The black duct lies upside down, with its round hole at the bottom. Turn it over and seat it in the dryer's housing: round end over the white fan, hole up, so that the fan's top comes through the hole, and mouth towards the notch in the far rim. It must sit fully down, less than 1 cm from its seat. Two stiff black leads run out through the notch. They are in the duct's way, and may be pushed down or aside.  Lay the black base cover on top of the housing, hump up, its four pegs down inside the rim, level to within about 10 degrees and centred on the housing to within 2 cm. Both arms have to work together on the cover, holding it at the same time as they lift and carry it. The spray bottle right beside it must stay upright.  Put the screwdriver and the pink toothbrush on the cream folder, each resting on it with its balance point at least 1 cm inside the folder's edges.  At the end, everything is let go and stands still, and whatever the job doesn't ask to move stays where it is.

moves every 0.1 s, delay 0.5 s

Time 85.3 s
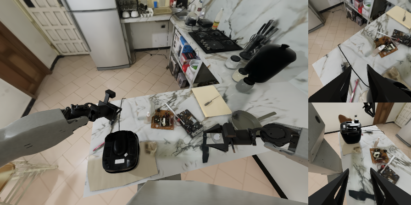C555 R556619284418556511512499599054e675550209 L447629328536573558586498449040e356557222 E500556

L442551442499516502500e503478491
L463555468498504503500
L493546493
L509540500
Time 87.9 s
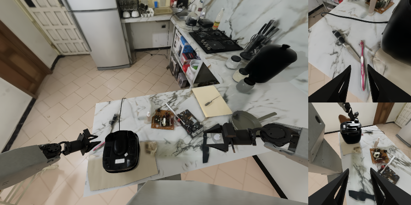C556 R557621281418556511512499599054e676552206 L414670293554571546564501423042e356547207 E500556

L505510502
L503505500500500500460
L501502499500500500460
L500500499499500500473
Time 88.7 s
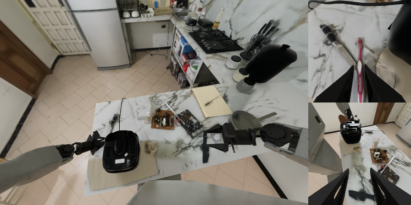C556 R557621281418556511512499599054e676552206 L420682295555570546564501423021e356559211 E500556

hold
hold
hold
hold
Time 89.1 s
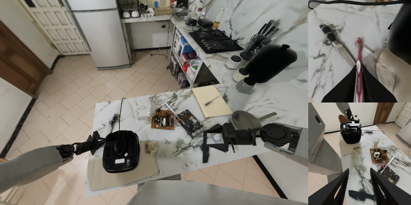C556 R557621281418556511512499599054e676552206 L420682295555570546564501423015e356559211 E500556

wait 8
L500488500
L500478500
L501459501
L501442503
L501430506
L500428504
L505433506
L509438510
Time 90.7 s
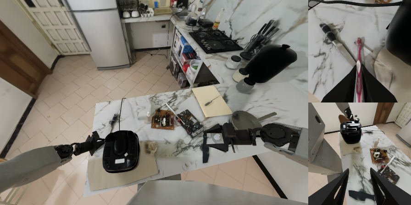C556 R557621281418556511512499599054e676552206 L420679293554571545564499423015e356555210 E500556

L518450518500497501490
L528461524499494501490e500494503
L541475533499493501490
L546487535497493501490
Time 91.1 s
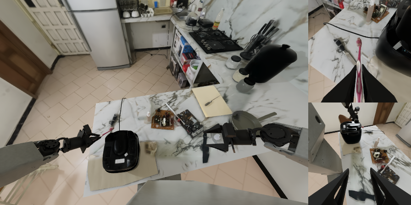C556 R557621281418556511512499599054e676552206 L420656294554571545565499424015e356539204 E500556

L538495521497496499490
L537493522499497499490
L527492521500496501490
L531491525500496500490
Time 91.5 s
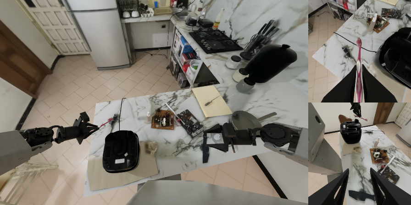C556 R557621281418556511512499599054e676552206 L425638303548574548570501429015e357532202 E500556

L532493521500497499490
L543494527499495500490
L554493535498492501490
L569493538497491501490e526586560
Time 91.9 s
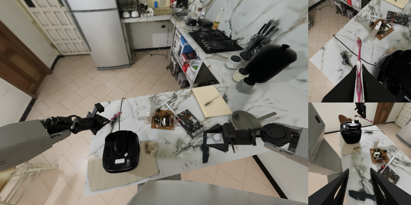C555 R556619284418556511512499599054e675550209 L436636315541578547576499435015e355543213 E500556

L581494540497490502490e539595571
L592495539498496501490e548594576
L605496539500501499490e557591582
L617496537501505498490e565586586
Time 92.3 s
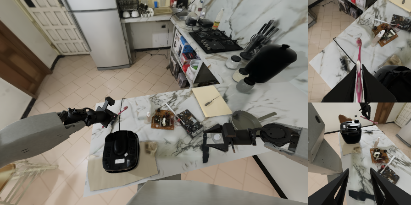C556 R557621281418556511512499599054e676552206 L447637320536580548581500441015e357560219 E500556

L627497534502507498490e573580590
L636498529503509497490e579574592
L644497526504511497490e586567594
L650497523505512496490e592560594
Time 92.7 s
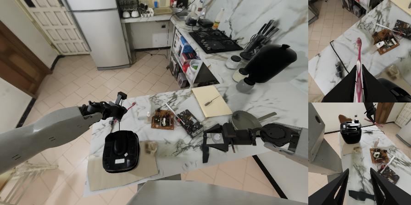C556 R557621281418556511512499599054e676552206 L460638328531582549585499447015e362577231 E500556

L655498519505513496490e597553594
L659498517505514496490e602545593
L662498514505514496490e607538592
L664498513506515496490e612530590
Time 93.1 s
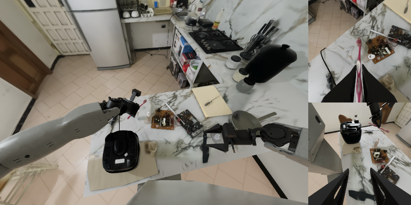C556 R557621281418556511512499599054e676552206 L478640334533581548584499445015e372592244 E500556

L665499511506515496490e615523587
L666499510506515496490e619516584
L667499509507515496490e622510580
L667499509507514496490e626505575
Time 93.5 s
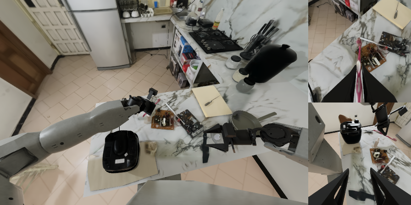C556 R557621281418556511512499599054e676552206 L501643338538580547580497440015e386603259 E500556

L667499508507514496490e629500570
L668499507507515496490e631495564
L668500506507515496490e634491558
L668501506507515496490e637487551
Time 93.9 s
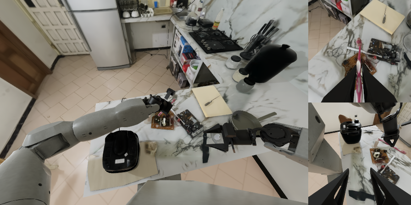C556 R557621281418556511512499599054e676552206 L526645340543579544575496434015e403609273 E500556

L668503506507515496490e639484544
L664509508507514496490e640483536
L661515511507514496490e641482527
L651526516506512496490e640484517
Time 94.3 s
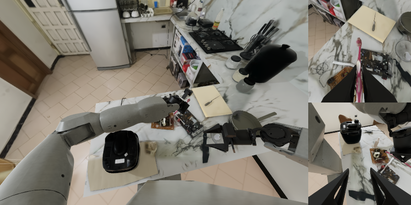C556 R557621281418556511512499599054e676552206 L551648342547577543570497429015e423611285 E500556

L642537521506509497490e640486506
L626542523505508498490e631489497
L612545524505506498490e623491489
L595541521504505498490e608493486
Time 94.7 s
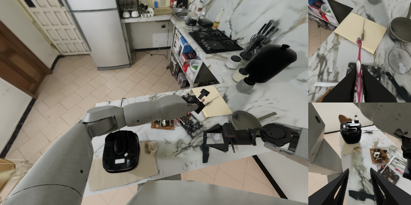C556 R557621281418556511512499599054e676552206 L577651344552575541564497423015e444610293 E500556

L579535518504504498490e594494483
L560524512503503499490e572495485
L542513506503502499490e550495488
L526503500e528496493
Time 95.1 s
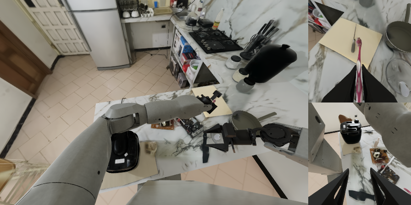C556 R557621281418556511512499599054e676552206 L599659349555574539560497420015e466609295 E500556

L513496497
L504495500
L500496502
L501495502
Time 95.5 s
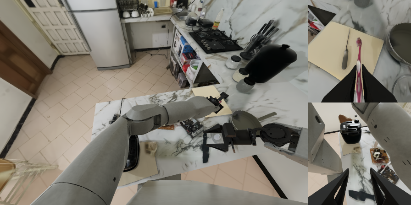C556 R557621281418556511512499599054e676552206 L617669355556572540558500418015e486608293 E500556

L502495501
L502495500
L502496500
L501497500
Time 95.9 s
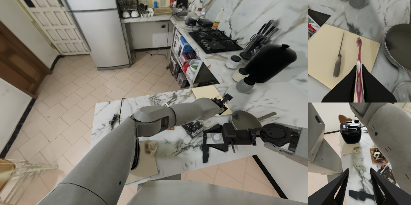C555 R556619284418556511512499599054e675550209 L622668355557572539556501417015e492606294 E500556

L500498500
L500498500
L500498500
L500498500
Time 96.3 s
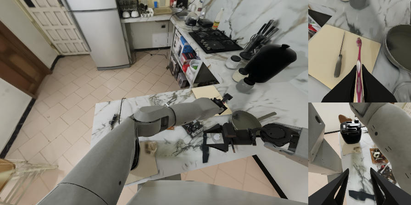C555 R556619284418556511512499599054e675550209 L622668356558571540556500417015e492606294 E500556

L500498500
L500498500
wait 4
L500509499
L501520498500501500490
L500526497
L499527496
L503518495e508511486
L504512496e508510487
L502509495499500500524
L501506496500501500524
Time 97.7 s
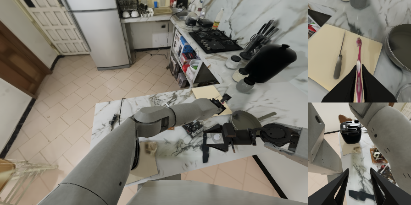C555 R556619284418556511512499599054e675550209 L621672357558571540556500417015e493607293 E500556

L500501499500501500519
hold
hold
hold
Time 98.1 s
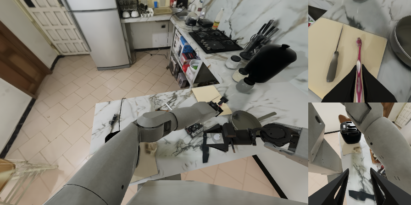C555 R556619284418556511512499599054e675550209 L621678357558570540556500417016e495610289 E500556

hold
hold
L501498499
L501498499
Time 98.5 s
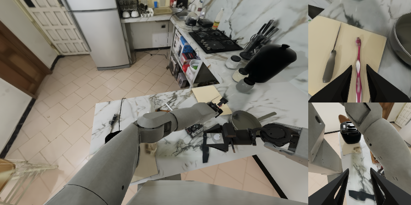C555 R556619284418556511512499599054e675550209 L621679356559570540556500417036e495611289 E500556

hold
L501498500
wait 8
L500487500
L500476500
L494466499500499500500
L487461502
L470466503501495500500
L458470502501491500500e455512501
L457476500499492500500e457513498
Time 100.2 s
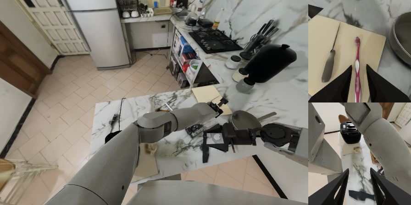C555 R556619284418556511512499599054e675550209 L622678355559571539555500416036e494611289 E500556

L463486495498494500500
L473491495499496500500
L481492497500497500500
L490494499
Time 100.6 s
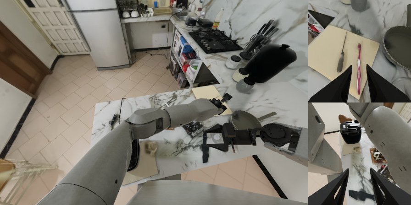C555 R556619284418556511512499599054e675550209 L617663355557570543559501419036e485611293 E500556

L497496499e495495503
L499498499e498495503
L499497500
L500495502
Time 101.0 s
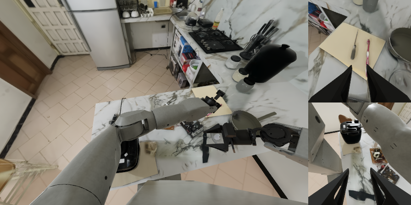C555 R556619284418556511512499599054e675550209 L603657355553570547566500425036e472615292 E500556

L500495502
L500497501
L500498501
L500498500
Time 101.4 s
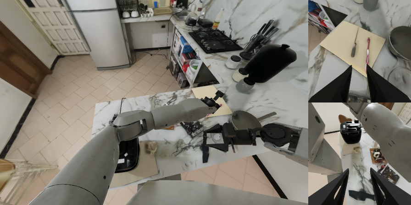C555 R556619284418556511512499599054e675550209 L602657353553571546566500425036e471615292 E500556

L500498500
L500498500
hold
hold
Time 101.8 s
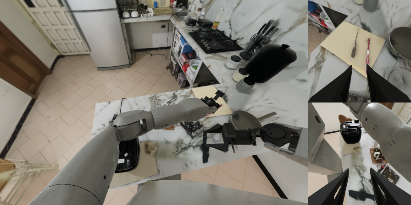C555 R556619284418556511512499599054e675550209 L602657354553571547566500425036e471615292 E500556

hold
hold
hold
hold
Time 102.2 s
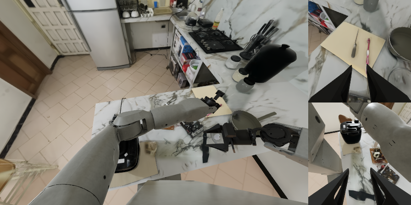C555 R556619284418556511512499599054e675550209 L602657354553571547566500425036e471615292 E500556

hold
hold
hold
hold
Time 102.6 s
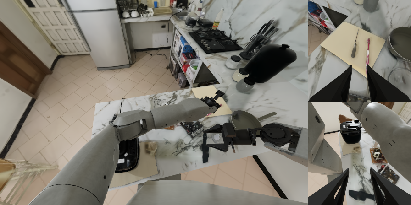C555 R556619284418556511512499599054e675550209 L602657354553571547566500425036e471615292 E500556

hold
hold
hold
hold
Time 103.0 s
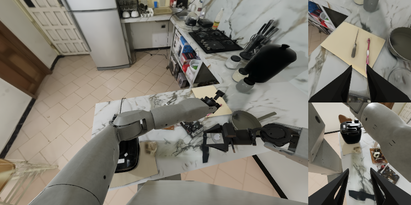C555 R556619284418556511512499599054e675550209 L602657354553571547566500425036e471615292 E500556

done
